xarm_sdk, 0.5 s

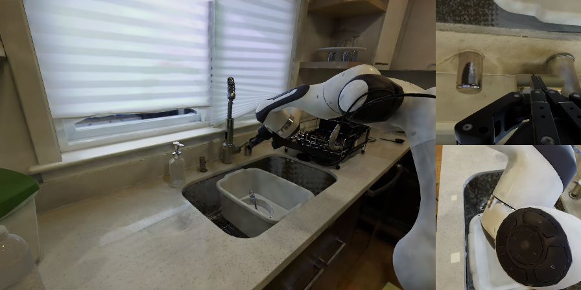R 805 -253 96, 64 15 -76, -21 98 1, 0. Camera 37 447 473, 79 -51 -34, -54 -84 2
arm.set_servo_cartesian([804.7, -253.4, 95.9, 178.9, 40.8, -168.4])
arm.set_gripper_position(0)

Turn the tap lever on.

arm.set_servo_cartesian([847.2, -249.3, 125.1, 180.2, 41.6, -168.1])
